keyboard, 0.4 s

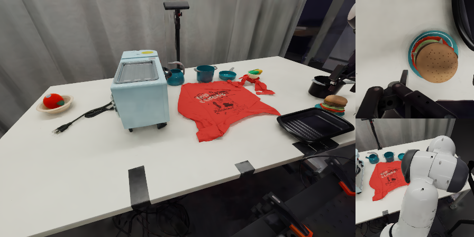R 676 311 543, -8 99 -13, -100 -8 2, 88. Camera 404, -2 62 78, 100 3 0

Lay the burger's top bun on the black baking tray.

> a1 f12 s2
